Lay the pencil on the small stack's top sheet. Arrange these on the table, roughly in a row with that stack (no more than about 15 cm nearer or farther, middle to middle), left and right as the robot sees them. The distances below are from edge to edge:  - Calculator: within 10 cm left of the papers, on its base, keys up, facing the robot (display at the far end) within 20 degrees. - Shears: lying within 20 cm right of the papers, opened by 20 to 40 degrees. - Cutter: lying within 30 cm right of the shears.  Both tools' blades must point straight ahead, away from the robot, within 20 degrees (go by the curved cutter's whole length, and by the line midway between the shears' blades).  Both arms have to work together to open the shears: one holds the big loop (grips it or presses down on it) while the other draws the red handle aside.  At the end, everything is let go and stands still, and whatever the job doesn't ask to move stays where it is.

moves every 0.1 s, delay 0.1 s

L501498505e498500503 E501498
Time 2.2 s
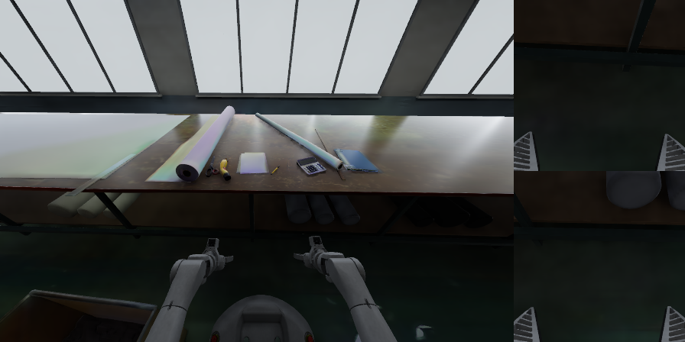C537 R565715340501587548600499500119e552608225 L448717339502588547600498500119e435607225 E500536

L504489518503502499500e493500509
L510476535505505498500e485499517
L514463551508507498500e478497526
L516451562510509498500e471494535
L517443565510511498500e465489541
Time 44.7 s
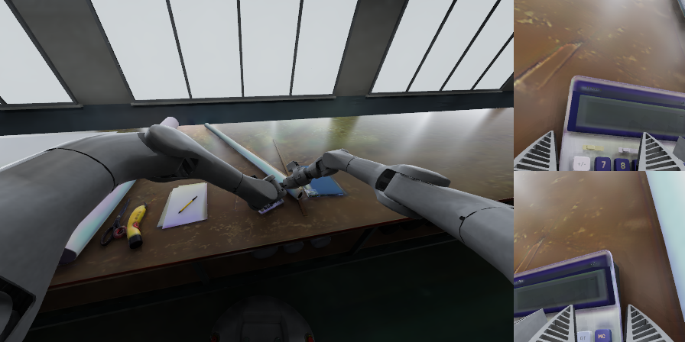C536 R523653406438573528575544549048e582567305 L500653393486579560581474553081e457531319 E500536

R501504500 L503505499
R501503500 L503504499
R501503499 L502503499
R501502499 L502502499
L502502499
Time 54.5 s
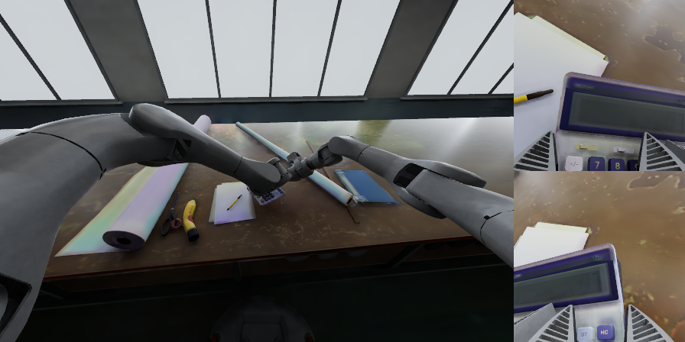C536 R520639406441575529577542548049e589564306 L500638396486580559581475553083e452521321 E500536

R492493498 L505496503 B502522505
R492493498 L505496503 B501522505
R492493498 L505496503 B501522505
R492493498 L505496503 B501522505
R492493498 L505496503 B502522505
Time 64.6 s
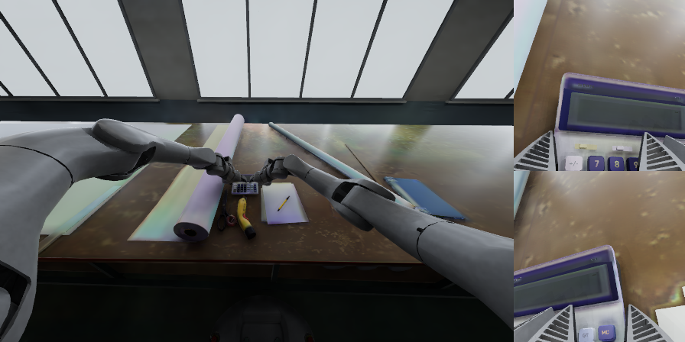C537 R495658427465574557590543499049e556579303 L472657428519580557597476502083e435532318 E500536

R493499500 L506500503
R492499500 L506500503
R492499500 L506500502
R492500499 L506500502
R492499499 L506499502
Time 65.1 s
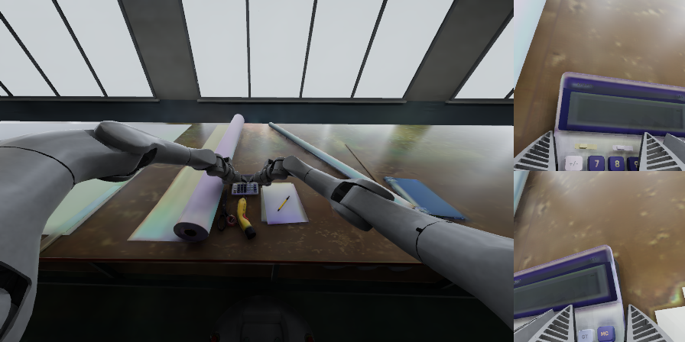C537 R495659427465574557590543499049e555579303 L472658428519580557597476502083e435533318 E500536

R493498499 L506499502
R493498499 L506499502
R493498499 L506499502
R493498499 L506498502
R493498499 L506498502
R493498499 L506499502
R493498499 L506499502
R493498499 L507498502
R493498499 L507498502
R493498499 L506498502
R493498499 L506498502
R493498499 L506498502
R493498499 L506498502
R498497499 L502496502
R502496499 L498494502
R503492499 L498489502
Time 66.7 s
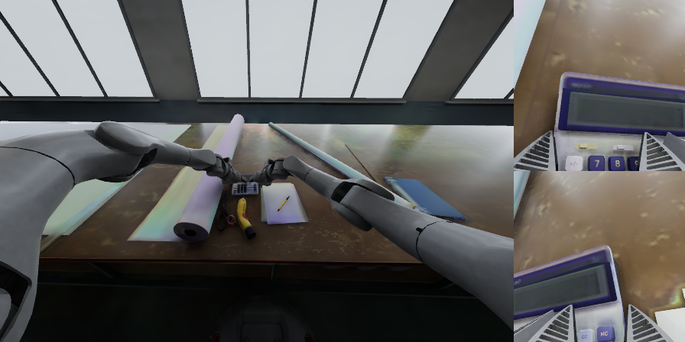C537 R495658427464574557590544500049e556579303 L472658428520580557597475501083e435532318 E500536

R504489499 L499485503
R505487500 L499483503
R504488500 L499484502
R504487501 L500484502
R503486501 L502484502
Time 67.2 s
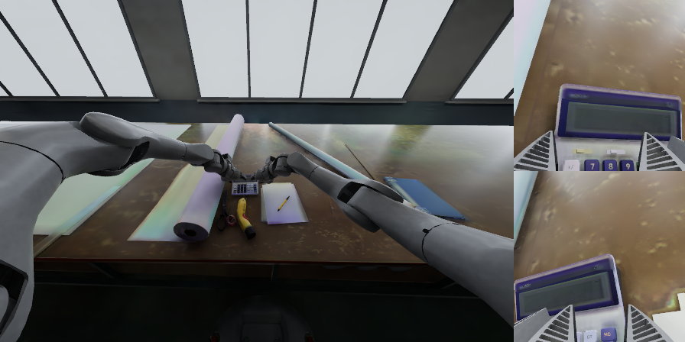C537 R497653427464574557590544501049e560579303 L472652428520579557597475500083e432528317 E500536

R503484501 L503484503
R503483501 L504484503
R503483501 L504483503
R503486501 L504485503
R502485501500501500521 L504485503
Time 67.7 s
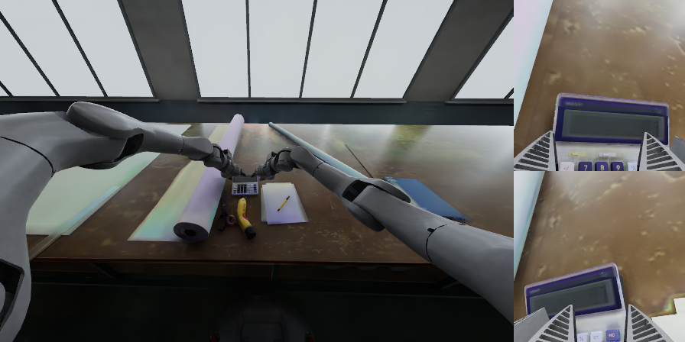C537 R498647426464574557590544500049e563579304 L472646428520580557597475501083e431524317 E500536

R503483502500501500521 L506485502
R502482501500500501512 L507484502
R502486502 L505487502
R501492502 L503492503
R500495502 L502495502
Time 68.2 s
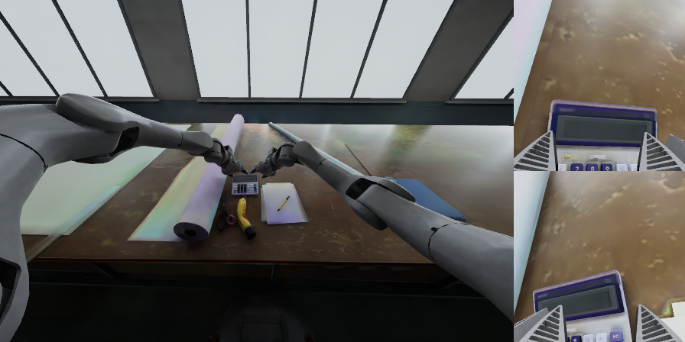C537 R499641426464574557590544500068e564578304 L474641428520580557597475501083e430520316 E500536

R500496501 L502497502
R500496501 L502497502
R500497501 L502497503
R500497501 L502497503
L501498502
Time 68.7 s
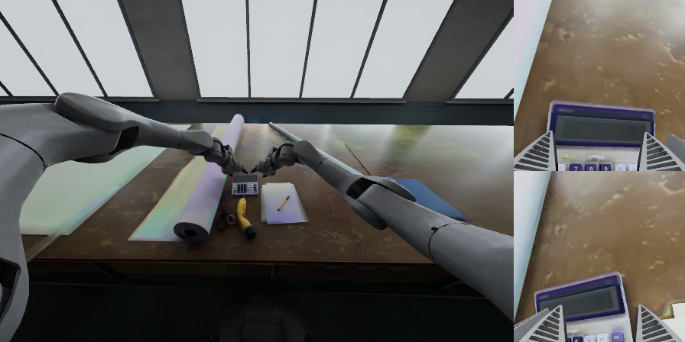C537 R499640427464574557590544500068e564578304 L474640428520580557597475501083e430520316 E500536

hold
hold
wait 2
L496494496499502501500e495494498
L485476484497505505500e482478491
L469454470495508510500e468461480
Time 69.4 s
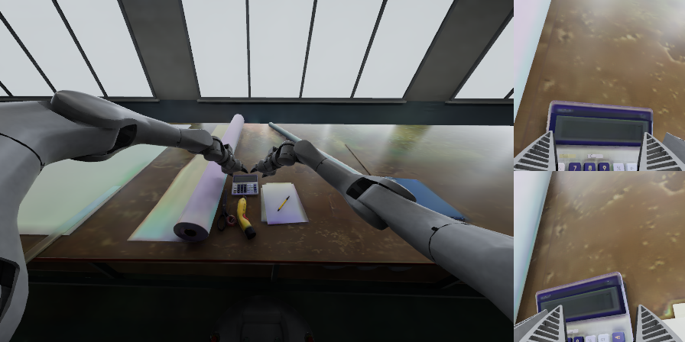C537 R499640427464574557590544500068e565578304 L473638426520581556597476499083e428517314 E500536

L459435462495510513500e459452469
L454428459497511514500e457453462
L457435464500510514500e462462462
L470454477501507510500e475476472
L486479491501503504500e489490487
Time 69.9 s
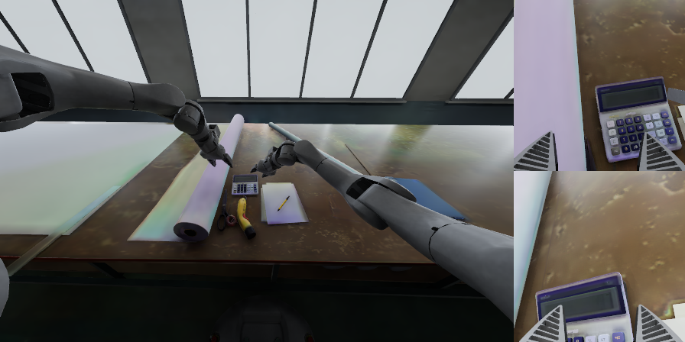C537 R499640427464574557590544500068e565578304 L454608407509587548598499483083e412499301 E500536

L495495498
L497501499
L497502500
L497502500
L497502500
L498502501
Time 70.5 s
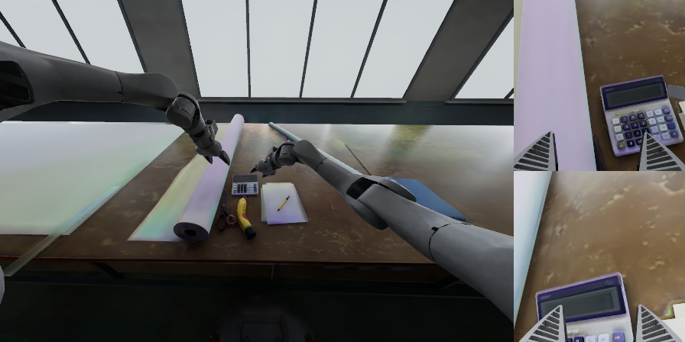C537 R499640427464574557590544500068e565578304 L453606406509587549598500482083e409497298 E500536

L499501501
hold
R498496501501499500500e502499501
R490484503503498499500e505496503
R480471502506496498500e509491506
R473459501508495498500e514486509
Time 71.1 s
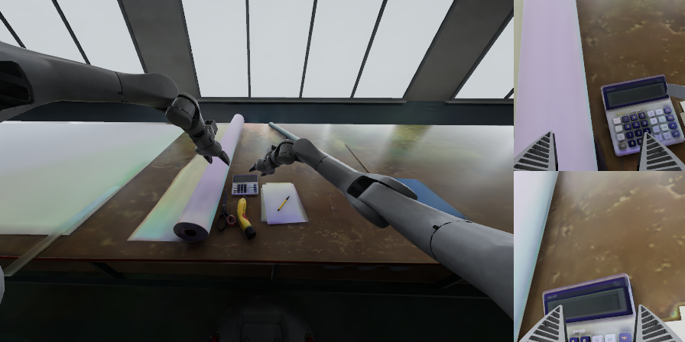C537 R496636426463573558590544503068e566576305 L453607406509587549598500482083e409497298 E500536

R472459493507495497500e519481510
R475467484505495496500e522477511
R482480476503495495500e525474510
R494495469500497494500e527473509
R507507465497499493500e527472507
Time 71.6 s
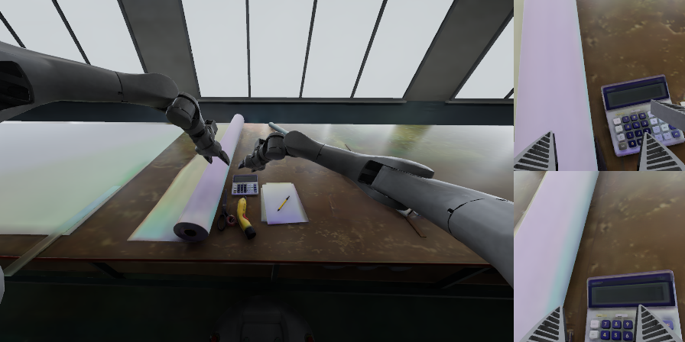C537 R483626413462573557592536515068e577566309 L453606406509587549598500482083e409497298 E500536

R517515465495501493500e525474505
R523518469494502493500e521477503
R523516476495502494500e516483502
R516510486497502496500e510489501
R507504495e505495500
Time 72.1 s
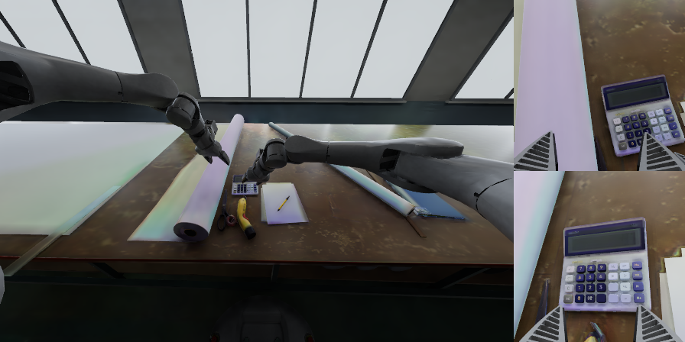C537 R491634398471581550596528510068e586557310 L453606406509587549598500482083e409497298 E500536

R502501500
R502502500
R502503500
R502503500
R502503500
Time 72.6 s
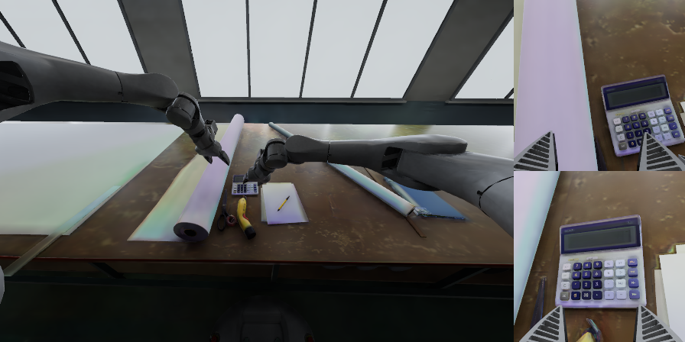C537 R491634398472582550596527509068e587556311 L453606406509587549598500482083e409497298 E500536

R501502500
hold
R490500495500499501500e497497502
R466497479498498501500e486488509
R441495458497496500500e470474516
R437497445497496497500e459460520
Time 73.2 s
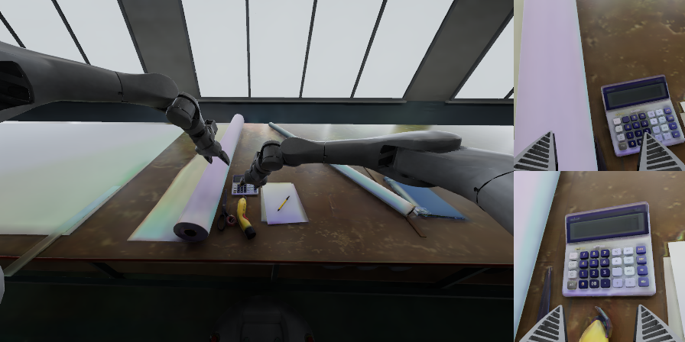C537 R484636391472583547596527509068e583552312 L453606406509587549598500482083e409497298 E500536

R457502444498498492500e453450518
R489507456502502486500e451446512
R519508474505505483500e454448506
R532503490507505484500e463456501
R526497501506504489500e476471499
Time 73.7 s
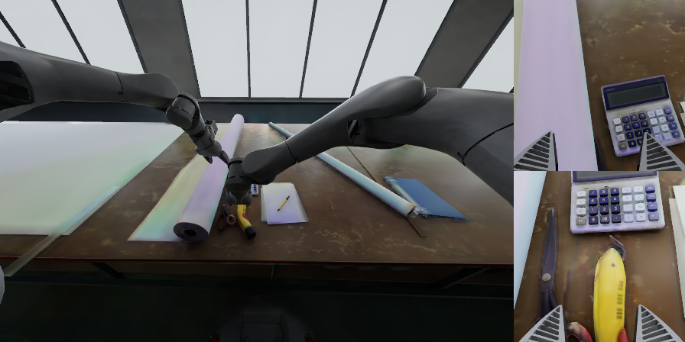C537 R480643368492588546600507504068e564531318 L453606406509587549598500482083e409497298 E500536

R509495502503501496500e489487499
R500497501
hold
hold
hold
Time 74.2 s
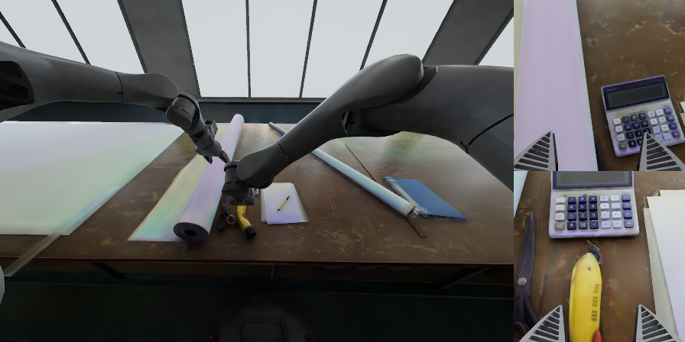C537 R485642369499587550600501502068e558525318 L453606406509587549598500482083e409497298 E500536

R496505503
R493509505
R491513505
R490514504500500499500
R492511503e494519500
R494512501e498520500
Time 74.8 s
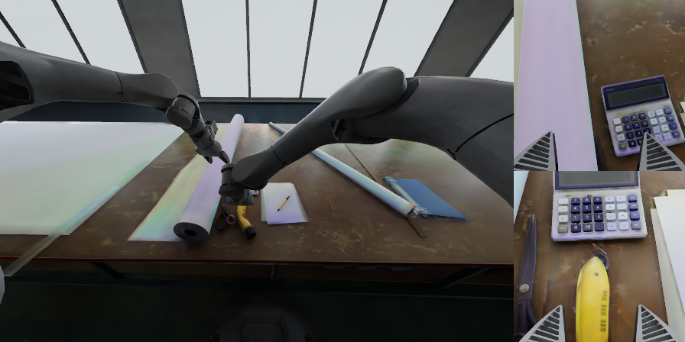C537 R482646372499586550600500501068e556529318 L453606406509587549598500482083e409497298 E500536

R495515500
R495515500
R495513500
R496513500
R497512500
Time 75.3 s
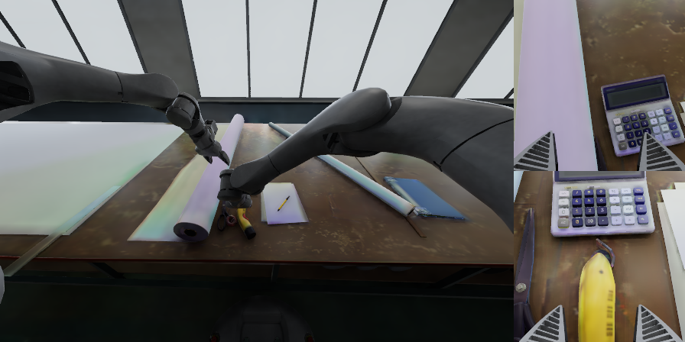C537 R480652373500586550600500500068e554536318 L453606406509587549598500482083e409497298 E500536

R497511500
R497510500
R497509500500500500500
R497508499e500512499
R498508499e501511499
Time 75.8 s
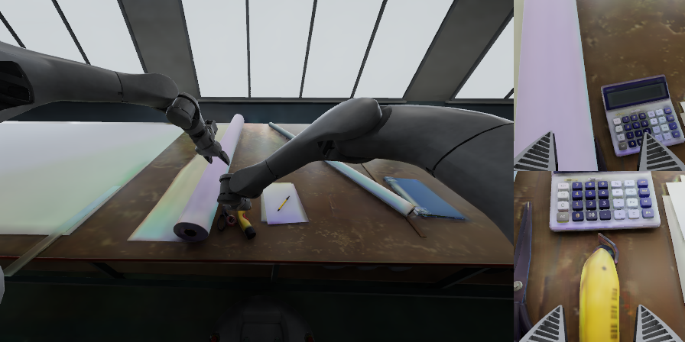C537 R479656374500586550600500500068e553539317 L453606406509587549598500482083e409497298 E500536

R498507498
R498506499
R498505499
R499505499
R499505500
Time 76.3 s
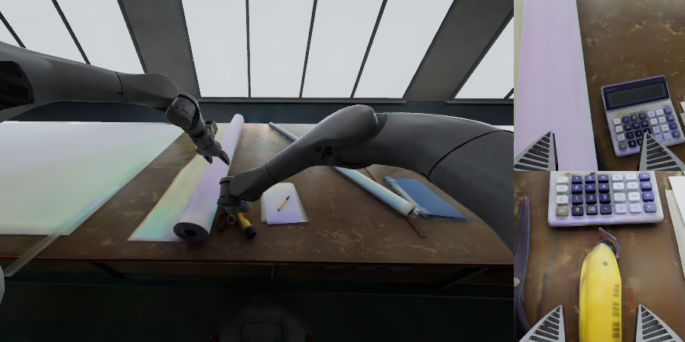C537 R479658373500587550600500500068e553542317 L453606406509587549598500482083e409497298 E500536

R499504500
R498504500
R499504500
R499504500
R499504500
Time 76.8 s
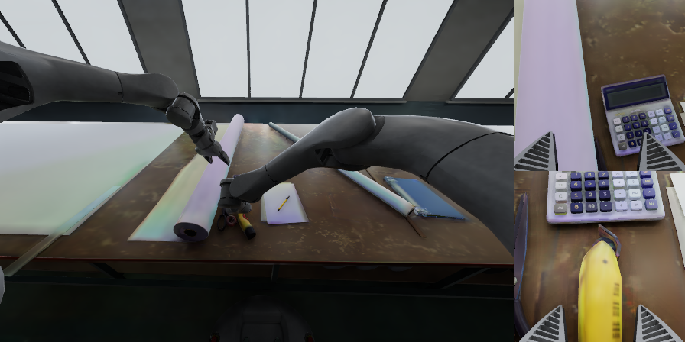C537 R479660373500587550600500500068e552543317 L453606406509587549598500482083e409497298 E500536

R498504500
R498504499
R499504499
R499504500
R499504501
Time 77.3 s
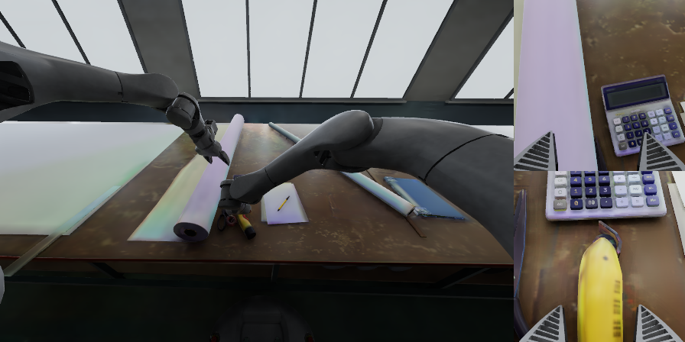C537 R479661373500587550600500500068e552544316 L453606406509587549598500482083e409497298 E500536

R499504500
R499503499
R498501500
hold
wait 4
R500500500500500500460
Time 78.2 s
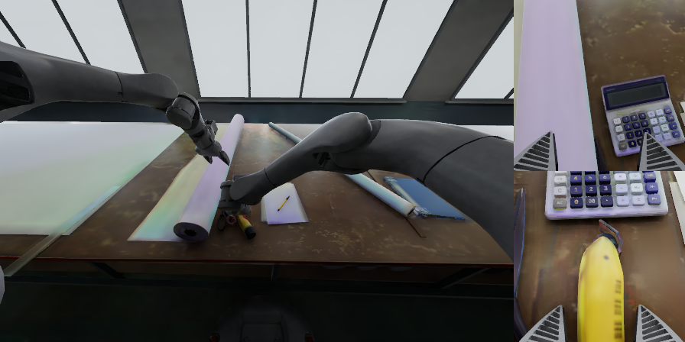C537 R479662373500586550600500500068e552545316 L453606406509587549598500482083e409497298 E500536

R500500500500500500460
R500501500500500500460
R500500500500500500460
R500500500500500500460
R500500500500500500460
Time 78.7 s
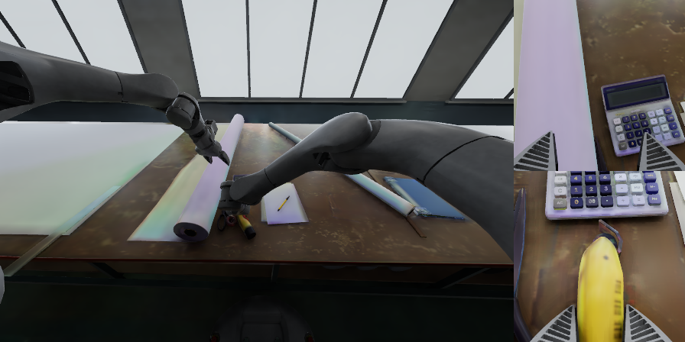C537 R479662373500586550600500500045e552545316 L453606406509587549598500482083e409497298 E500536

R500495500
R500489500
R500484501
R500483502
R500483501
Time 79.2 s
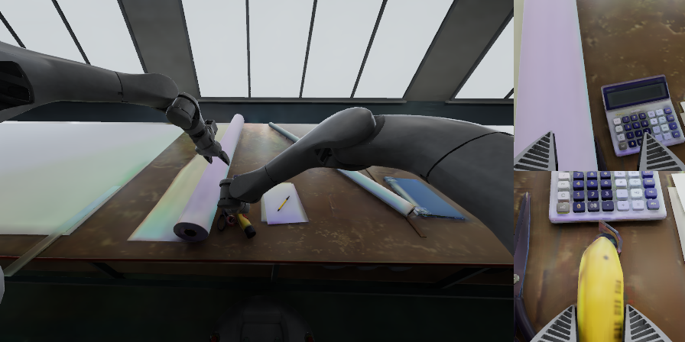C537 R479659373500586550600500501045e552543317 L453606406509587549598500482083e409497298 E500536

R500483501
R500482502
R501482502
R501483501
R501484501
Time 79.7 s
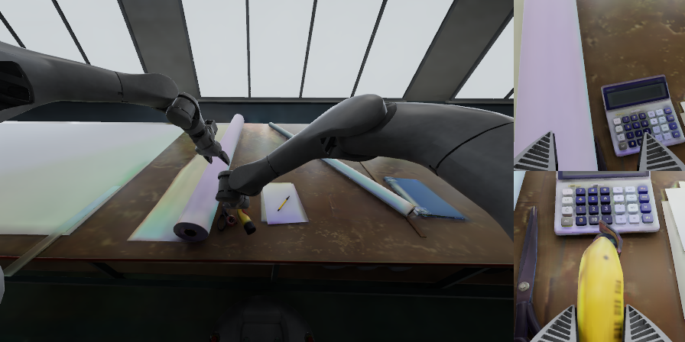C537 R479651373500586550600500501045e554538318 L453606406509587549598500482083e409497298 E500536

R500484501
R500483501
R500483501
R500486502
R500492502
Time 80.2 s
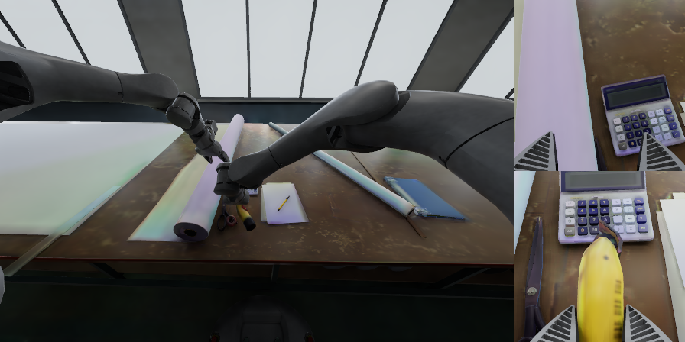C537 R479644373500586550600500501045e555533318 L453606406509587549598500482083e409497298 E500536

R500497501
hold
hold
hold
hold
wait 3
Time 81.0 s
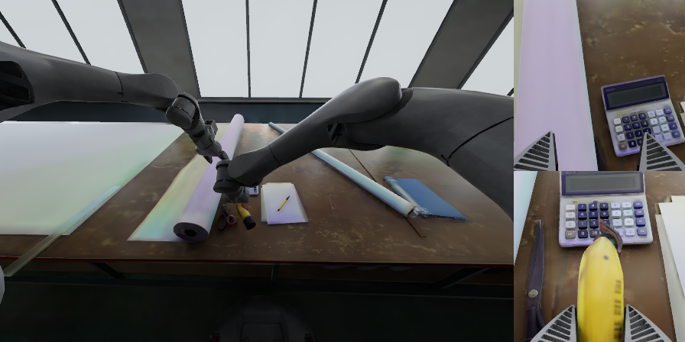C537 R479643373500586550600500500045e556532318 L453606406509587549598500482083e409497298 E500536

hold
R505499507e505499501
R518495527502501501490e515497502
R538489554505502502490e530494502
R565485576508503501490e544492501
R591482587508504500490e556491497
R616481586508505500490e565491491
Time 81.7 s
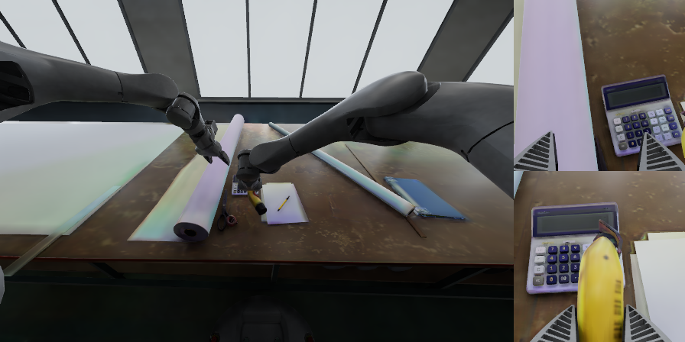C537 R501638399499582557600502499045e571529317 L453606406509587549598500482083e409497298 E500536

R639483576506506499490e571491483
R592490542503505499490e544495487
R600492530502505498490e544497482
R631498521500504498490e557498471
R607500513500506498490e542499477
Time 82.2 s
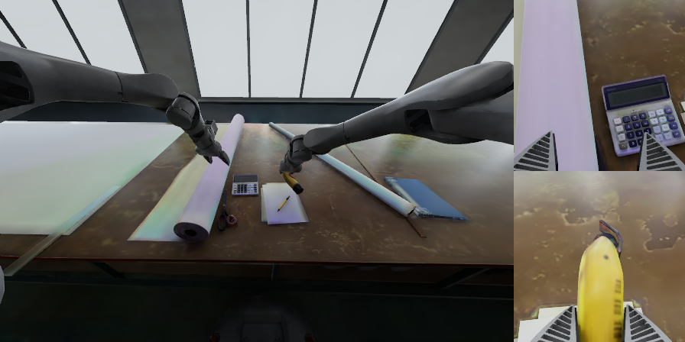C536 R551631418504579562600500493045e596525308 L454605403509587549598500482083e410495296 E500536

R603504497498506500490e539500473
R622513480496506500490e546503463
R599511482496507499490e533503472
R583513472496506501490e528504472
R590520457494505502490e531506464
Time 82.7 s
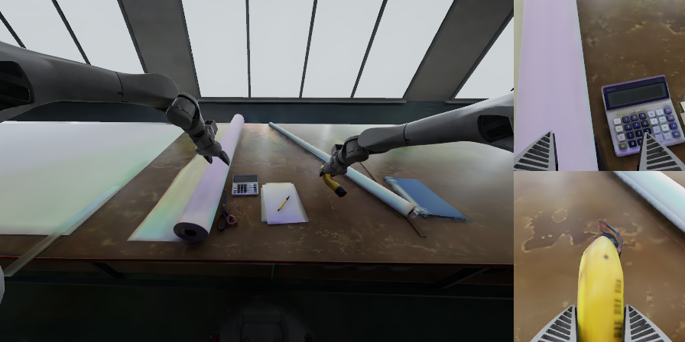C536 R603635413510581557599499483045e616526293 L454605404509587549598500482083e410495296 E500536

R598526445492508502490e531509461
R568521454494506503490e521508470
R541514469497504502490e512505481
R518506486e505502491
R504501498
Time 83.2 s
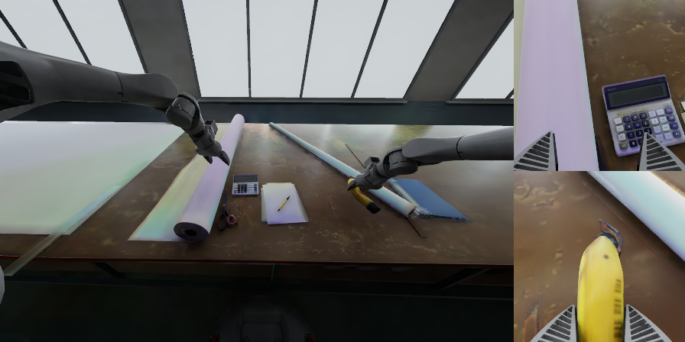C536 R635644394512587549597501475045e626529280 L455605404509587549598500482083e410495296 E500536

hold
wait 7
R501506499
R500512499
R500515498
R500514499
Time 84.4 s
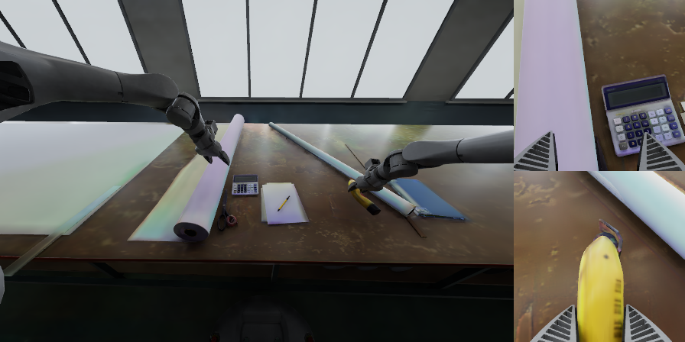C536 R635646393512586549597501475045e626530279 L454605404509587549598500482083e410495296 E500536

R500512500
R499511500
R498507501
R498506502
R498505503
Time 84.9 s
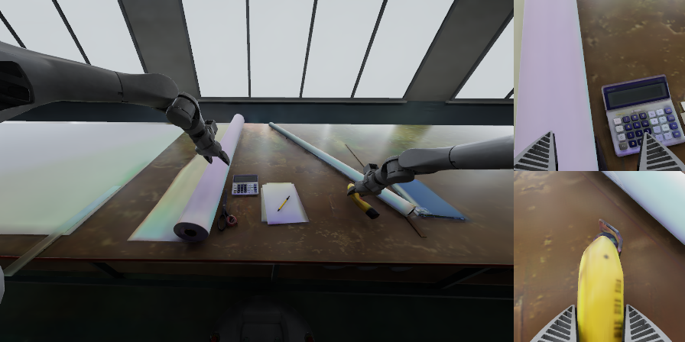C536 R636652392512587548597500475045e626532280 L454605404509587549598500482083e410495296 E500536

R498506502
R497505502
R497505502
R498504502
R498504502
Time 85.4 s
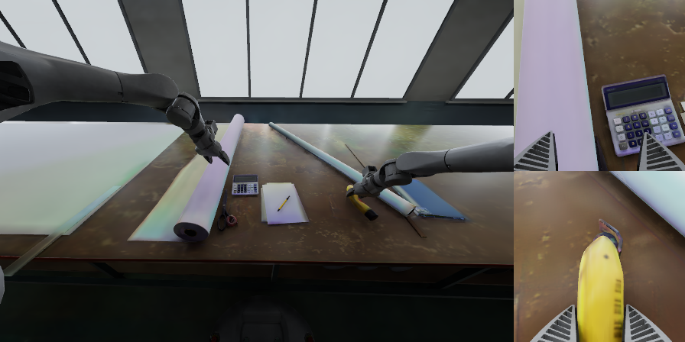C536 R636655392512587548597500475045e625533281 L454605404509587549598500482083e410495296 E500536

R498503503
R497503503
R498502502
R498502502
R498501502
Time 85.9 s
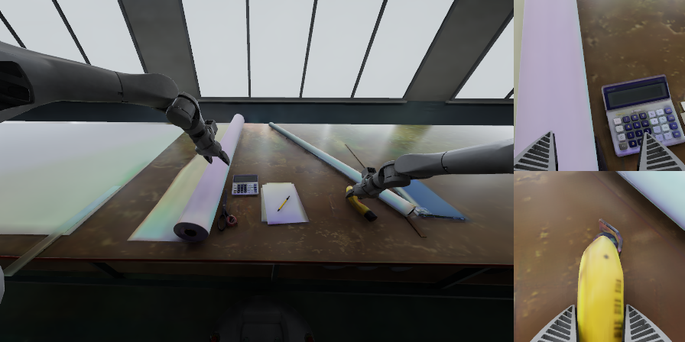C536 R636657392512587548597500476045e625535282 L454605404509587549598500482083e410495296 E500536

R498501503
R497502503
R498501502
R498501502
R498501502
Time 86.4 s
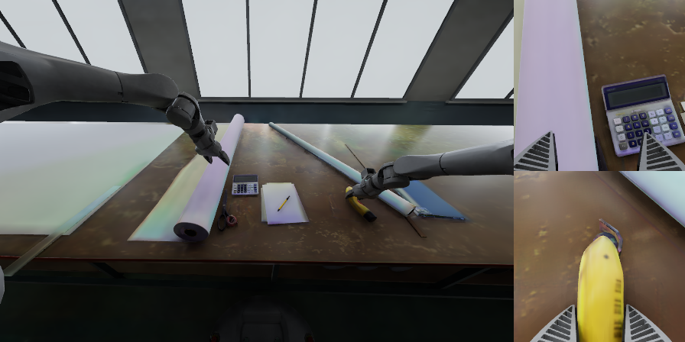C536 R636658392512587548597500476045e624535282 L454605404509587549598500482083e410495296 E500536

R498502502
R497502503
R497502503
R498501502
R498500502
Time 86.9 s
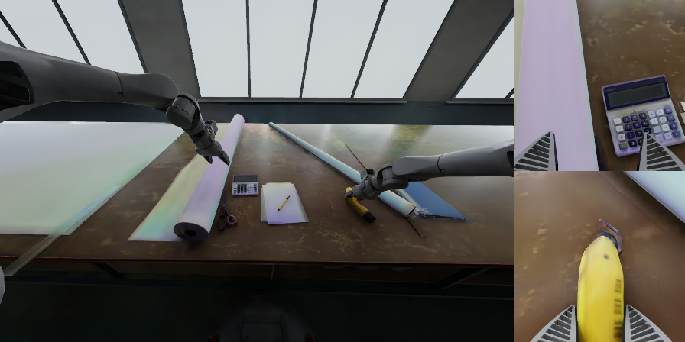C536 R636660392512587548597500476045e624536282 L454605404509587549598500482083e410495296 E500536

R498499502
R498499502
R498499503
R498499502
hold
R499500501500499500518
R499500501500499500518
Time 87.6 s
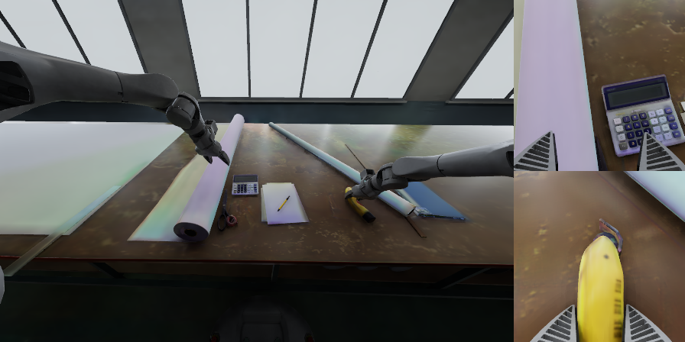C536 R635660393512587549597501475045e624536283 L454605404509587549598500482083e410495296 E500536

R500500501500500500517
hold
hold
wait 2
R501495499
R501489499
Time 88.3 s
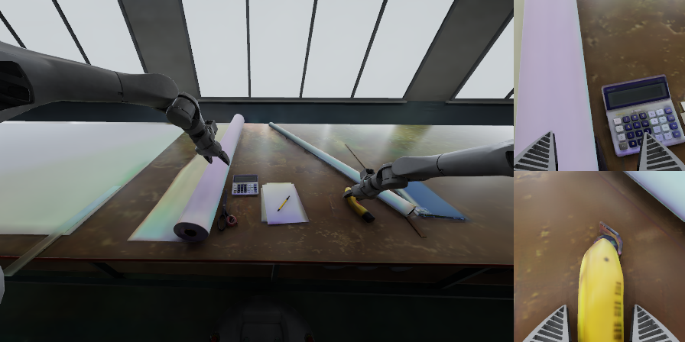C536 R635659393512586549597501476061e624536282 L454605404509587549598500482083e410495296 E500536

R500485499
R501486498
R501486499
R502486499
R502486498
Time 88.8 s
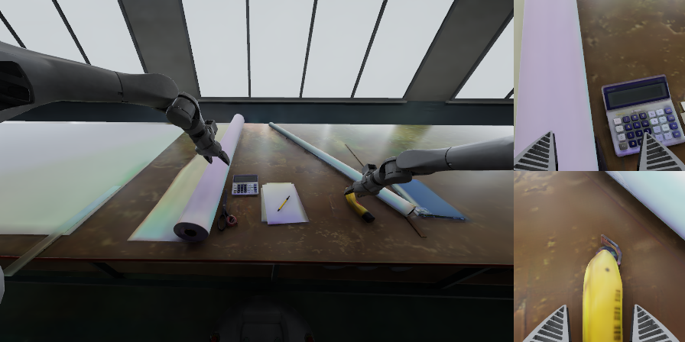C536 R635652394511586549597501476061e625533281 L454605404509587549598500482083e410495296 E500536

R502486498
R501485498
R501488498
R501488498
R501488498
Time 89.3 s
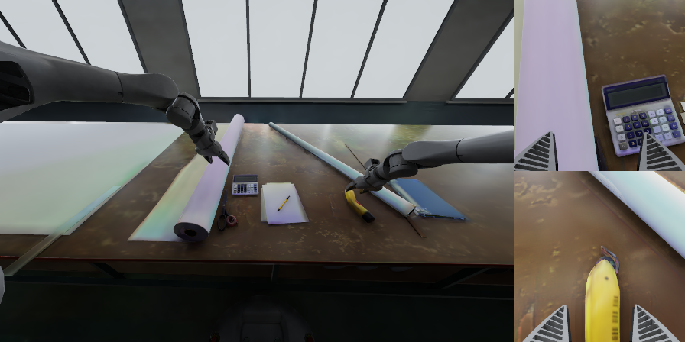C536 R635645394511586549597501476061e626529279 L454605404509587549598500482083e410495296 E500536

R501486498
R501490498
R502496498
R502501498
R501502497
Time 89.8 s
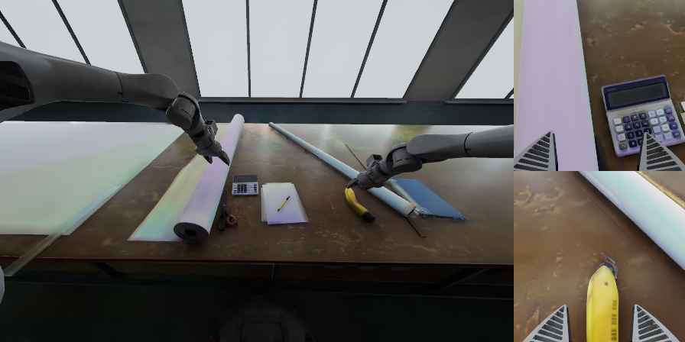C536 R635640394511586549597501476061e627527278 L454605404509587549598500482083e410495296 E500536

R501502497
R501502497
R501501498
hold
hold
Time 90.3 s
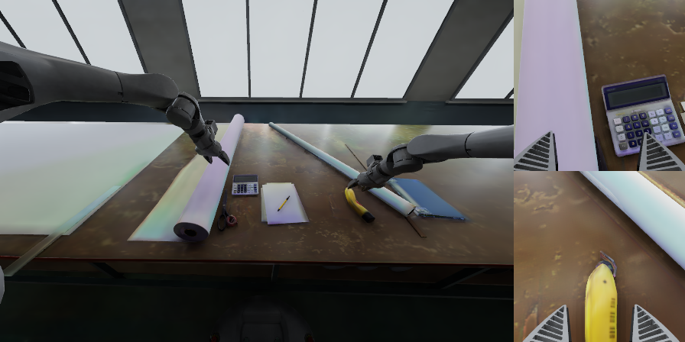C536 R635641393512586549597501476061e627527278 L454605404509587549598500482083e410495296 E500536

hold
R493499505500499499500e498499505
R471495516501495498500e493497513
R438491531503491498500e485494524
R403488540505487498500e477493534
R374490537505483497500e468493541
R348496523504481498500e459495545
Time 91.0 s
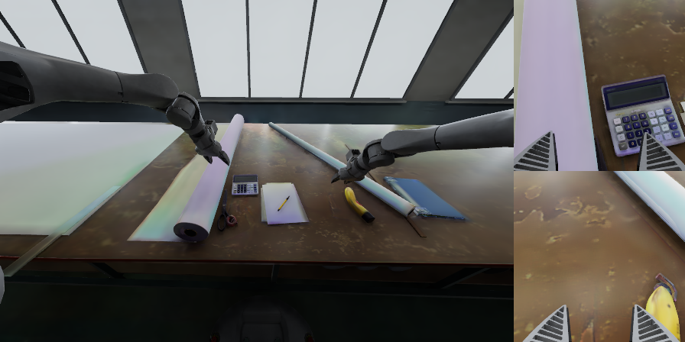C536 R608637405509584554599497489061e620525287 L454605404509587549598500482082e410495296 E500536

R330503502503480499500e450497546
R392505494501487500500e467500528
R389508478500487501500e464502526
R360510457500485501500e450505530
R391510462499487501500e462504522
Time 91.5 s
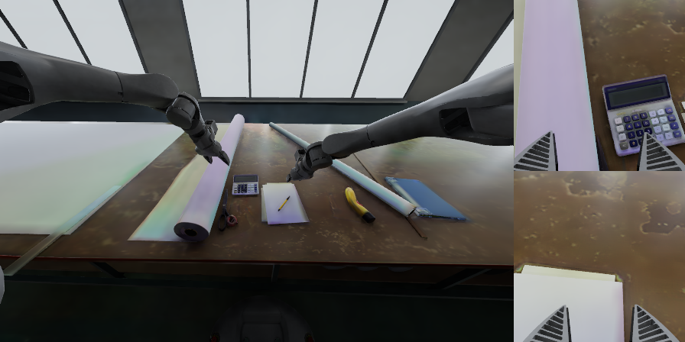C536 R544637404495581558599495515061e602523304 L455605404509587549598500482082e410495296 E500536

R403514448497488501500e461506518
R389513428497487502500e451508518
R415510442497489502500e464506513
R433511441497491501500e467507509
R431508432497491501500e463508508
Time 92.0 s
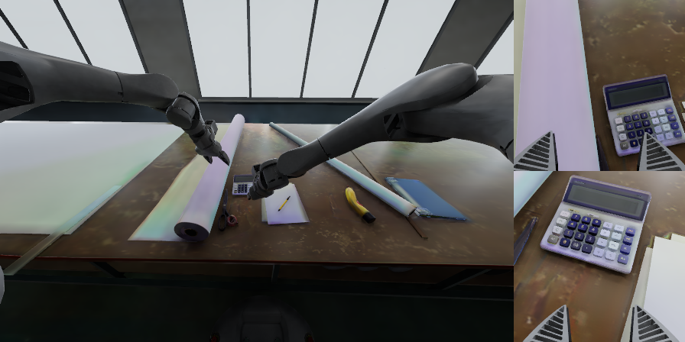C536 R497642378483583553594497535061e582526313 L455605404509587549598500482082e410495296 E500536

R433509426496490502500e463509506
R461506453497494501500e477506503
R483503480e490503501
R493500494
R497500498
